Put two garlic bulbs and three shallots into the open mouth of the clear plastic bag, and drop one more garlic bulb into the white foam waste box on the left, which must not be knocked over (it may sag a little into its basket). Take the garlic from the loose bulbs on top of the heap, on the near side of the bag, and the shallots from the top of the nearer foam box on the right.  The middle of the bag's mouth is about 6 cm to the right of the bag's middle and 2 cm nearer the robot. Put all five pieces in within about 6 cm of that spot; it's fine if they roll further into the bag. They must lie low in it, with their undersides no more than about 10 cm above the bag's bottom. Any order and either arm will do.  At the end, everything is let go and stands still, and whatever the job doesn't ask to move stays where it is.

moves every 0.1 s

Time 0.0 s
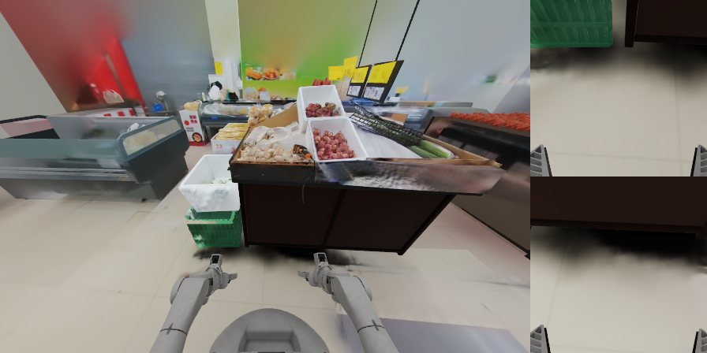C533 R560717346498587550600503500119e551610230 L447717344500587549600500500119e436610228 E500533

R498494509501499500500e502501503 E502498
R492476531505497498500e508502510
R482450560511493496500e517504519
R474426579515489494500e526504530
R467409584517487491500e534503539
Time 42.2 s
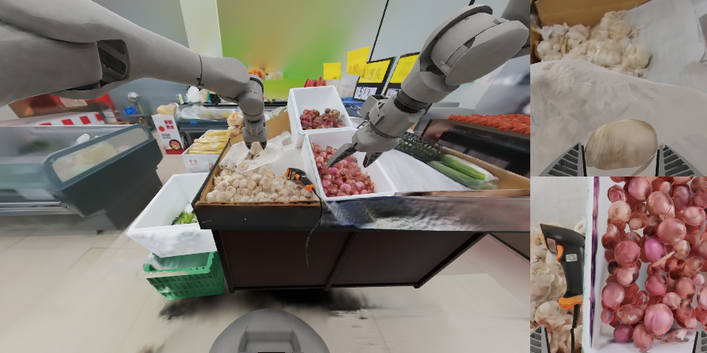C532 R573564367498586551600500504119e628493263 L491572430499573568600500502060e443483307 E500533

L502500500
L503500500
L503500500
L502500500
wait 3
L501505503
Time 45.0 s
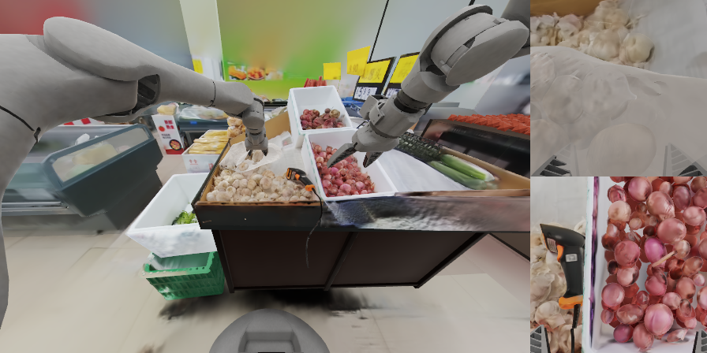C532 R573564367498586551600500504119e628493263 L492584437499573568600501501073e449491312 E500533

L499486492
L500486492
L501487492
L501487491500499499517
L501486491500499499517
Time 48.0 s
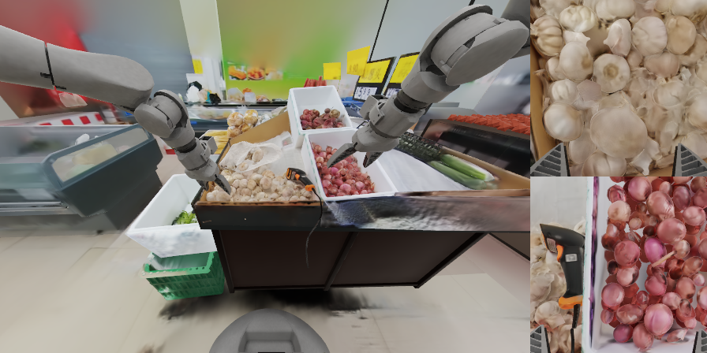C532 R573564367498586551600500504119e628493263 L455595370510592538597500477089e404477279 E500533

L499502499
L499502499
L499502499
L499502499
L498502499
hold
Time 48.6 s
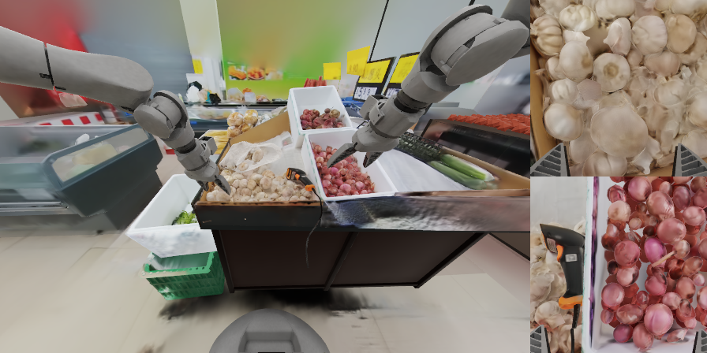C532 R573564367498586551600500504119e628493263 L455595370509592538597500476089e404477279 E500533

hold
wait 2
L500505502
L501511505
L502514507
L502513508
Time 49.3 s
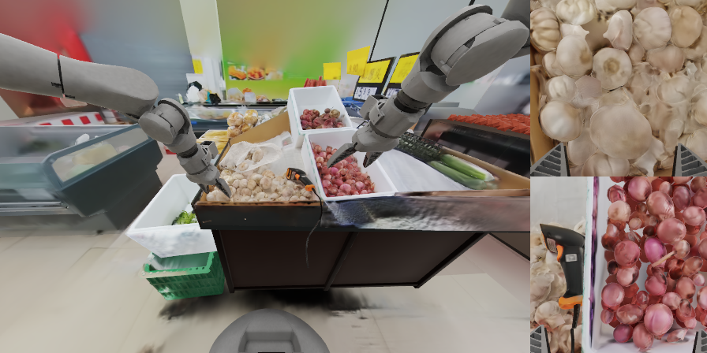C532 R573564367498586551600500504119e628493263 L454600371509592537597500476089e405479282 E500533

L502508507
L502508507
L502510508
L503512508
L503509506
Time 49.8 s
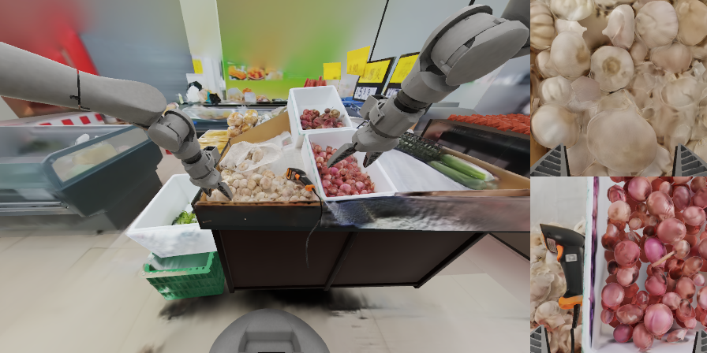C532 R573564367498586551600500504119e628493263 L455606373509592537597500476089e406481285 E500533

L503508506
L502509507
L502508507
L502506506
L503504506
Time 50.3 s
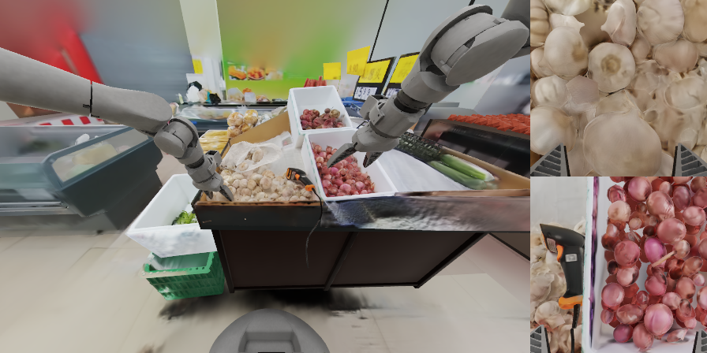C532 R573564367498586551600500504119e628493263 L455610375509593537597500476089e407483288 E500533

L502503506
L502501505501500500495
L502499504501500500495
L502498503501500500492
L501498503501500500492
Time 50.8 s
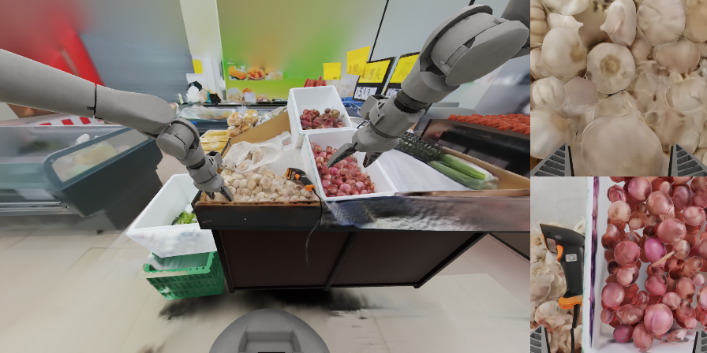C532 R573564367498586551600500504119e628493263 L455611376509592537597500476082e407483289 E500533

L501498503501500500492
L501499502501500500492
L501500501500500500492
L500500500500500500492
L499500500500499500492
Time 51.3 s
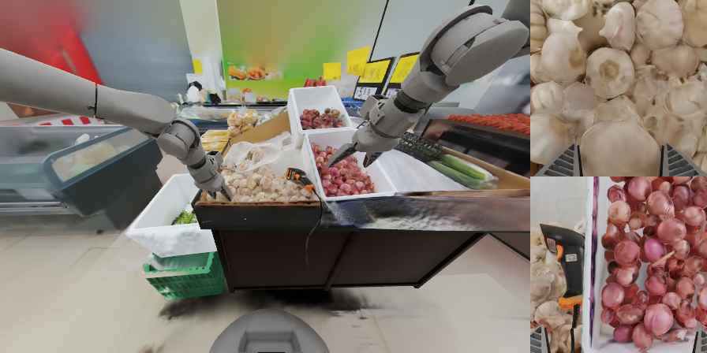C532 R573564367498586551600500504119e628493263 L456611377509592538597500476067e408483289 E500533

L500500499500499500492
L500501499500500500495
L500501499500500500495
L500497499500500500506
L500494499
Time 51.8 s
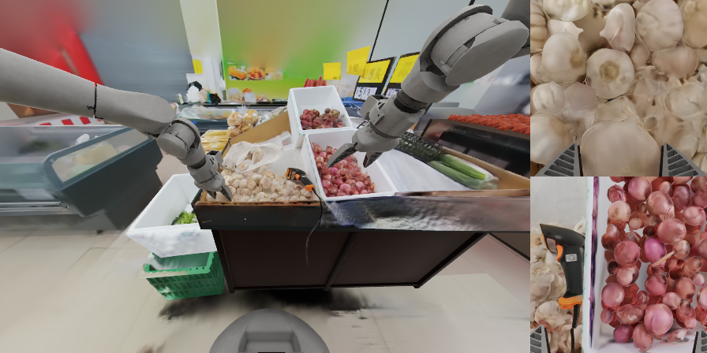C532 R573564367498586551600500504119e628493263 L456610377509592538597501476067e407483289 E500533

L500490500
L500486500
L500487501
L500487501501498500500
L500485501501496500500
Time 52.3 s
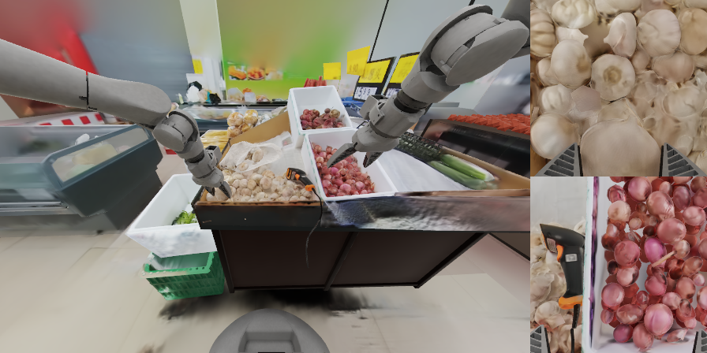C532 R573564367498586551600500504119e628493263 L455605376508592538598501478067e407481287 E500533

L501483501502496499500
L501483503503496499500
L501483502503495500500
L500485501502495500500
L501485502502496500500
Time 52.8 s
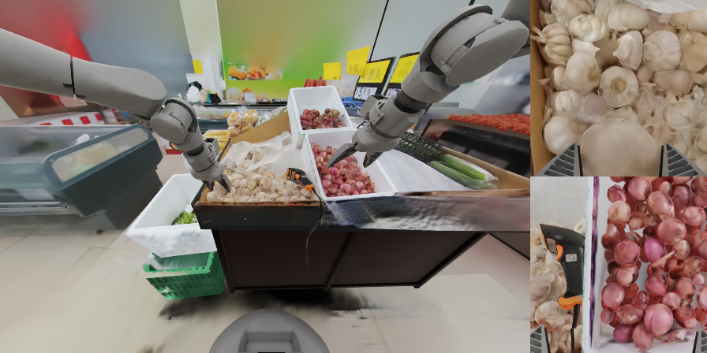C532 R573564367498586551600500504119e628493263 L455597376505591542599501485067e407478283 E500533

L501484502503496500500
L501483502503496500500
L501483501502495499500
L500483501502495499500
L501484502503496500500
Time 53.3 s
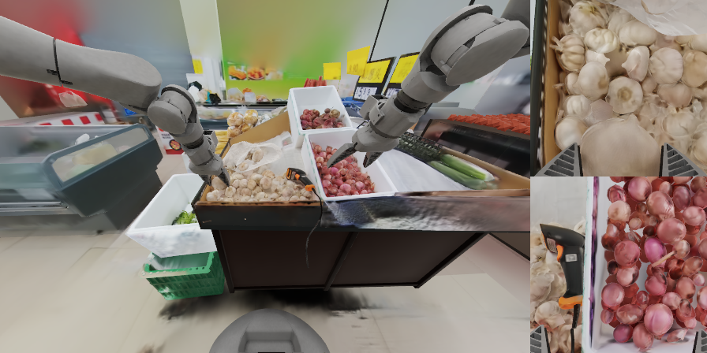C532 R573564367498586551600500504119e628493263 L455590376502589545600501493067e407475280 E500533

L501490502502498500500e505492495
L502495502e505494498
L501498501
L501498501
L501498501
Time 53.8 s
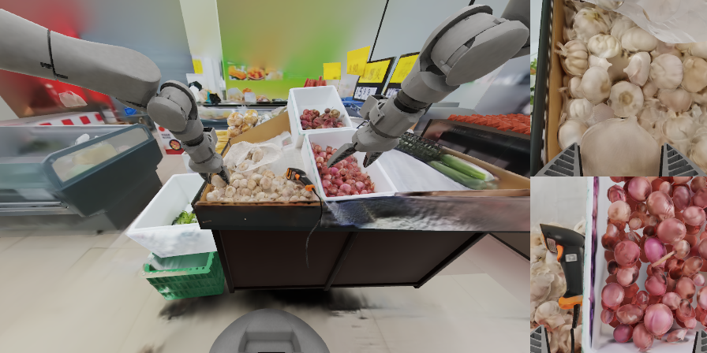C532 R573564367498586551600500504119e628493263 L455588376501589546600502494067e408473279 E500533

L501499501
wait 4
L494498508501499499500e498502500
L476494525504496498500e490508499
L446492543507493498500e481516497
L417496550508491498500e475523495
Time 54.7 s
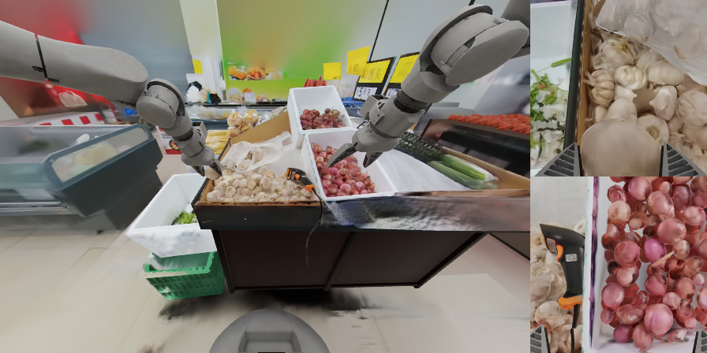C532 R573564367498586551600500504119e628493263 L441585389501585553600499501067e403478277 E500533

L393504544506488499500e472528494
L380514528504486500500e473530493
L381525509501486501500e476530492
L401526495499489501500e481525493
L437520491498493501500e489516495
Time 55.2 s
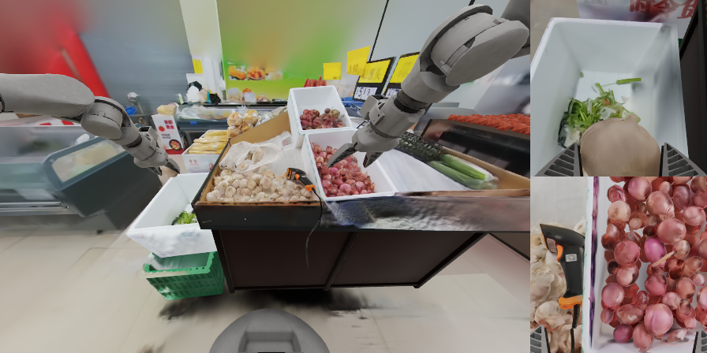C532 R573564367498586551600500504119e628493263 L391591399489582557598499520067e393490274 E500533

L473511493498497501500e495507498
L494505497
L499502499
L498502498
L498501499
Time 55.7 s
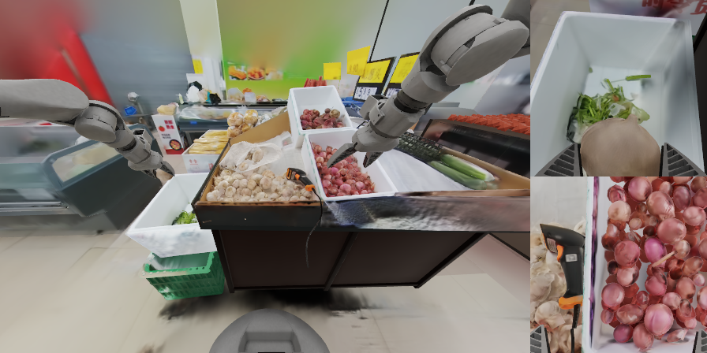C532 R573564367498586551600500504119e628493263 L385594398487582555597499523067e391492274 E500533

L498501499
hold
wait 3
L499502501e500501501
L496508505500498500500e501503506
L491517511501497499500e503506513
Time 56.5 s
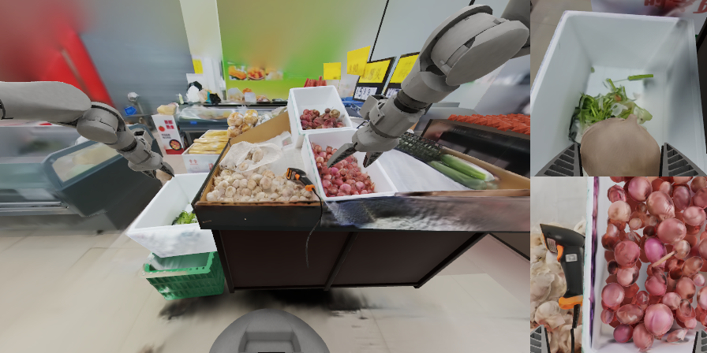C532 R573564367498586551600500504119e628493263 L383596399487582555597500524067e392493276 E500533

L487526516501495500500e506509520
L485534520501494500500e508513527
L483543522501494500500e510518531
L483552521502494500500e511524534
L484558521502495501500e513530535
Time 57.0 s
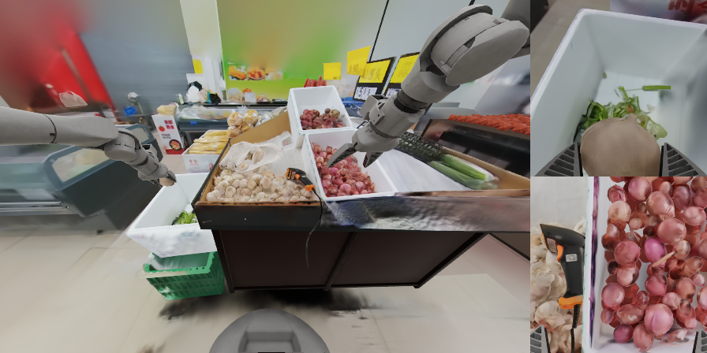C532 R573564367498586551600500504119e628493263 L374613410480580557594499533067e396501289 E500533

L486561520502496501500e514536535
L488567516502496501500e515542533
L490570510502496502500e515546529
L493569506502497502500e515548525
L496567502502498501500e514548520
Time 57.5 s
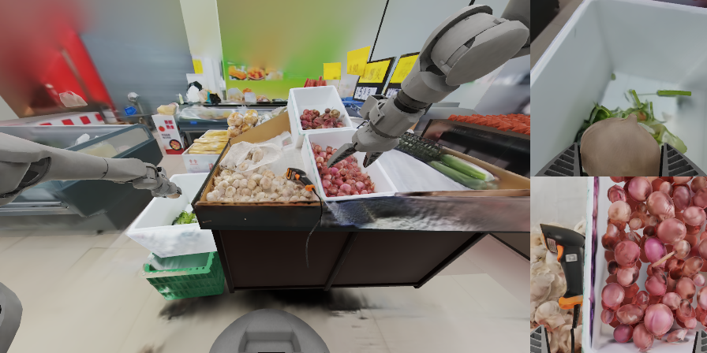C532 R573564367498586551600500504119e628493263 L369643419475576560592500538067e403521303 E500533

L499563497502499501500e513546514
L500557493502499501500e512542510
L501547493e510536506
L502534494502499500500e508527503
L501522494e505517502
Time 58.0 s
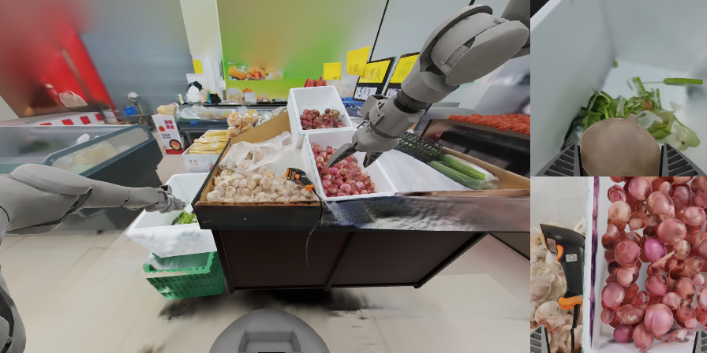C532 R573564367498586551600500504119e628493263 L369665417473573562592500540067e408538307 E500533

L501510497e502507501
hold
hold
L501499502
L501499502
L500499502
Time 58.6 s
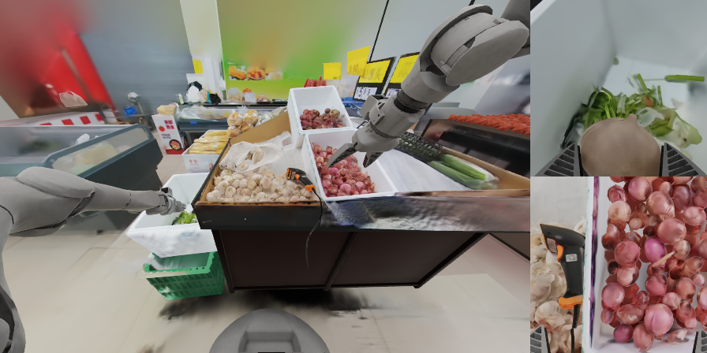C532 R573564367498586551600500504119e628493263 L369666416473573563592500540067e408540308 E500533

hold
L500500500500500500526
L501500500500500500526
L500500500500500500515
hold
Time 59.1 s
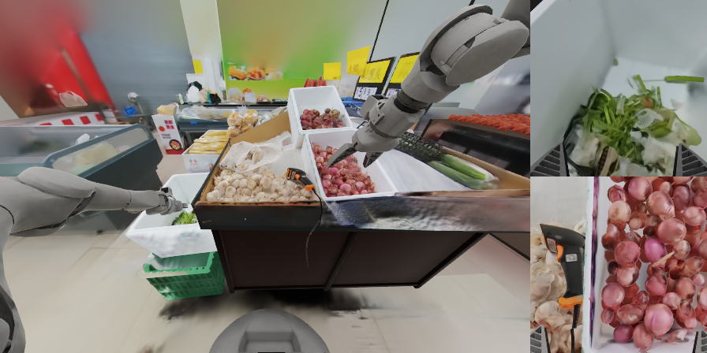C532 R573564367498586551600500504119e628493263 L369666417473573563592500540090e408540308 E500533

hold
hold
hold
hold
hold
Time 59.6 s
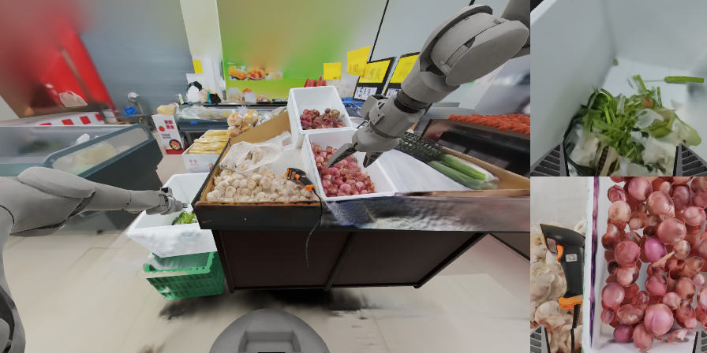C532 R573564367498586551600500504119e628493263 L369666417473573563592500540090e408539307 E500533

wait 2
L500497499499500500500e499496500
L500487496496500499500e495484499
L500475490492499497500e491469496
L501461486490499496500e487458492
L505450480489500495500e485451487
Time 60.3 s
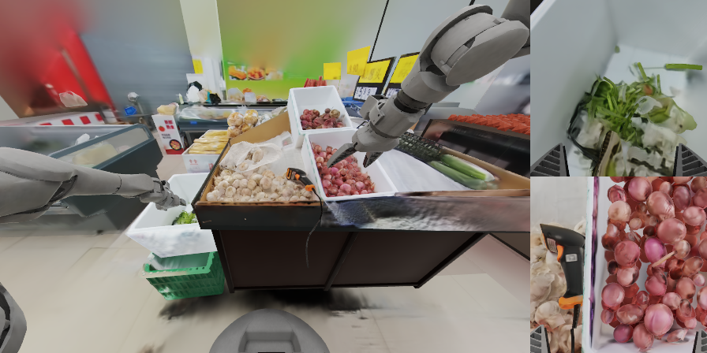C532 R573564367498586551600500504119e628493263 L370658413475580555592501540090e406530306 E500533

L509445474488501495500e485449482
L513443471489503495500e485452478
L514448470490504495500e487460477
L512457474493503496500e490469480
L508473483496502498500e493481486
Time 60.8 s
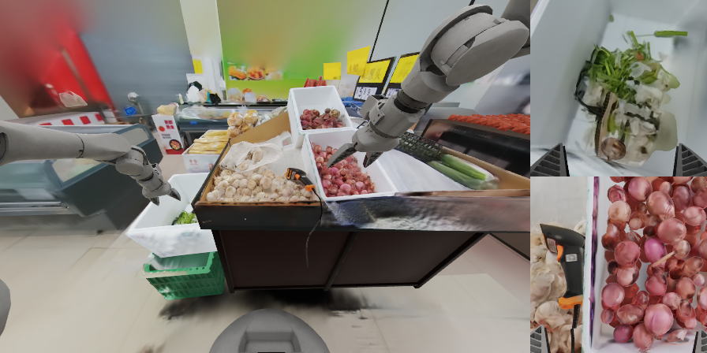C532 R573564367498586551600500504119e629494263 L376634397485591539593500536090e399508297 E500533

L503487493e497492493
L501497498
hold
L500501498
L499501498
L499501498
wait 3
R510510505499503504500e504510498
R532534513497509511500e512531495
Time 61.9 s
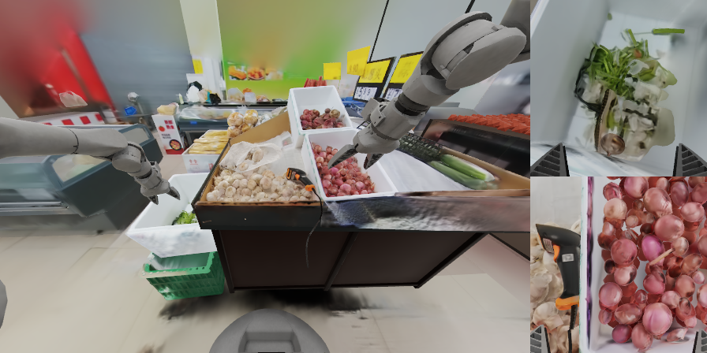C532 R575565368497586550600502502119e629495263 L377632396486591539594500535090e398507295 E500533

R548557515494513516500e516546492
R538553508494511514500e512541493
R517526502497505506500e505520497
R503507500
hold
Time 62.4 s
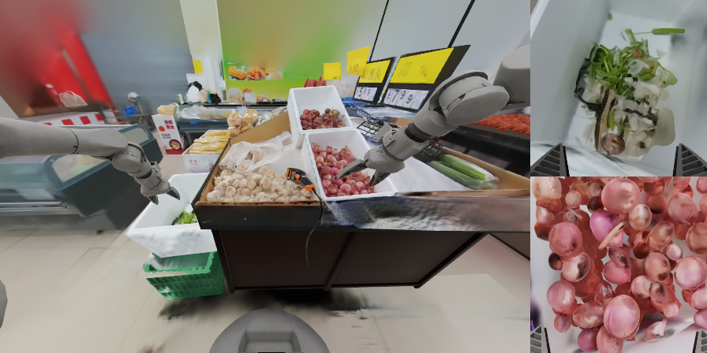C532 R589583372490588546598518488119e634509261 L377632396486591538594500535090e398507295 E500533

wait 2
R500506502500500500495
R499511504500500500495
R499514505500501501492
R499509503500500501492
R499509504500500500492
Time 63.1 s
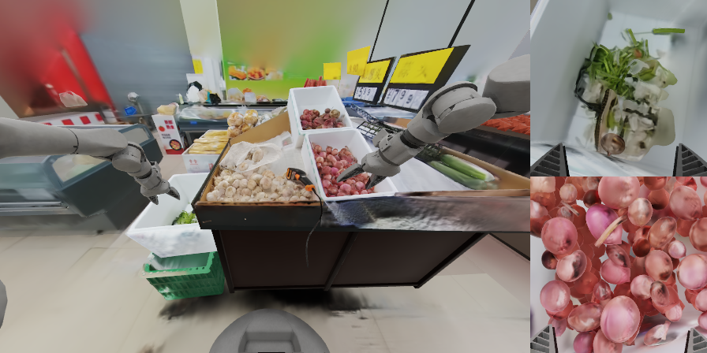C532 R589588373489588546598518488105e634510262 L377632396486591538594500535090e398507295 E500533

R499511506500500500492
R499514507500500500492e500508507
R500510505500500500492e500509506
R500512503499501500492
R500511505500501500492
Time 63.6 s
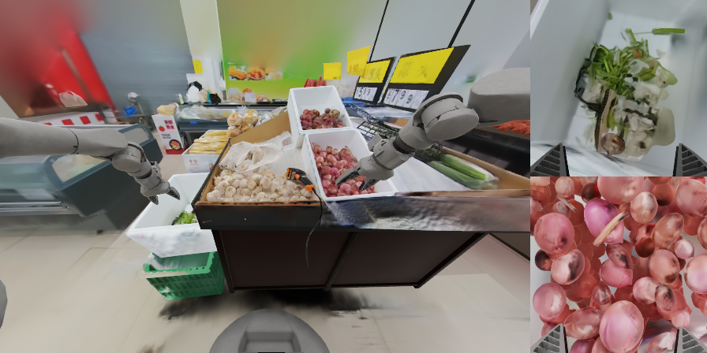C532 R588593376489588545598518488088e633512264 L377632396486591538594500535090e398507295 E500533

R500510506500501500492
R500508505500500500492
R501506504500500499492
R501505503500500499492
R500502502500500500492e500506502
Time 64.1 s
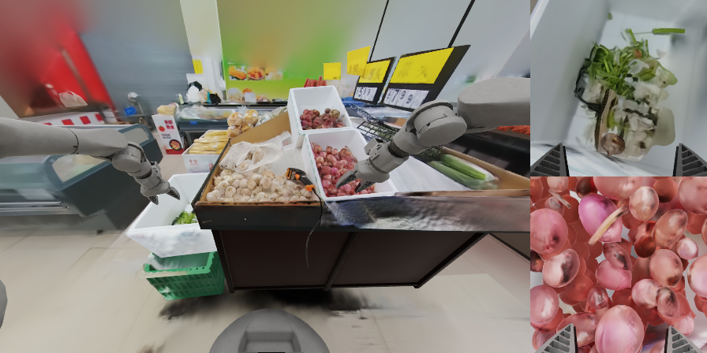C532 R588596378489588546598518488072e633512266 L377632396486591538594500535090e398507295 E500533

R500500502500500500492e501507500
R501503499500501500492
R501503499500501500492
R500500500500500500492
R501500501500500500492
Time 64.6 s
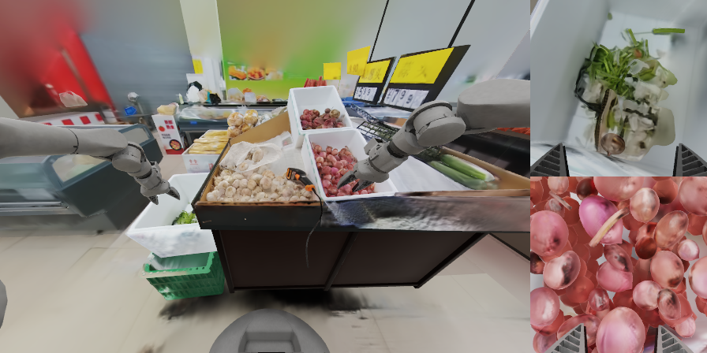C532 R588597378489588546598518488056e633514266 L377632396486591538594500535090e398507295 E500533

R501500500500500500492
R500500499500500500492
R500500500500500500492
R500500500500500500492
R500500500500500500492
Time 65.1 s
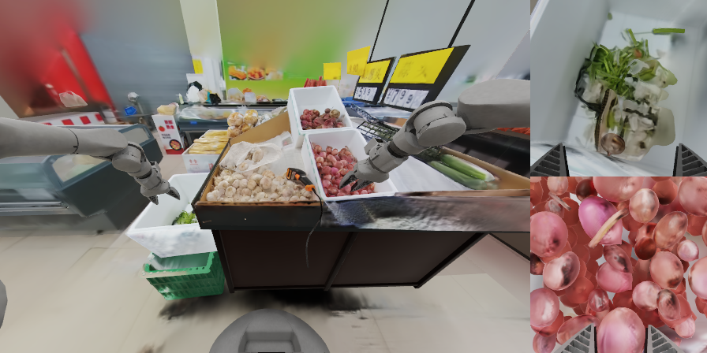C532 R588596378489588546597518488040e633514266 L377632396486591538594500535090e398507295 E500533

R500500500500500500492
R500500500500500500492
R500500500500500500495
R500500500500500500506
R500497500
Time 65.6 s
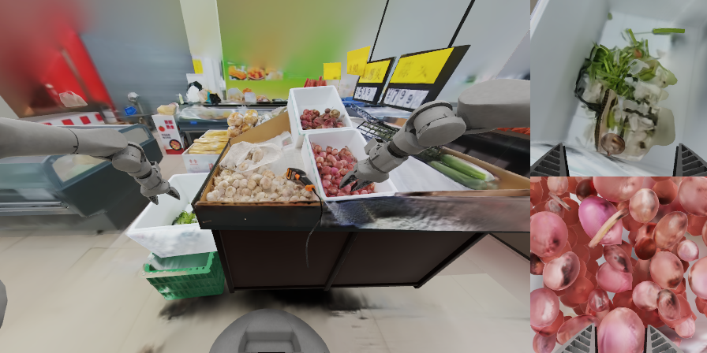C532 R588596378489588546598518488039e633514266 L377632396486591538594500535090e398507295 E500533

R500494500
R500489500
R500485501
R499487502
R499487501
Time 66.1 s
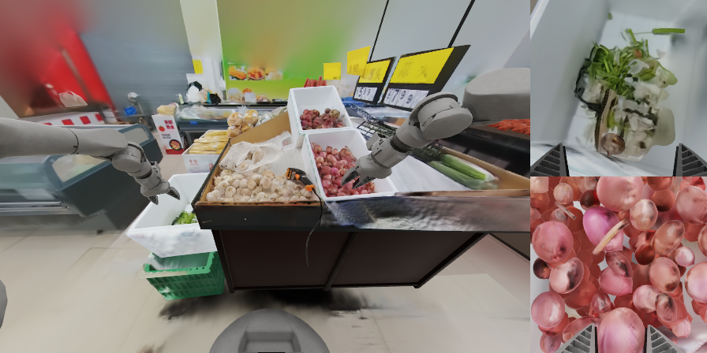C532 R588593378490588546598518488039e633513266 L377632396486591538594500535090e398507295 E500533

R499485500
R499482501
R499482501
R500483501
R500489501
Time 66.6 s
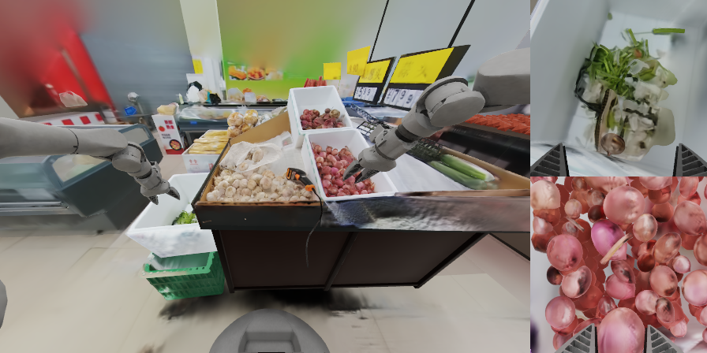C532 R588585377490588546598518488039e632509266 L377632396486591538594500535090e398507295 E500533

R499489502
R498486501
R499483501
R499483501
R499483501
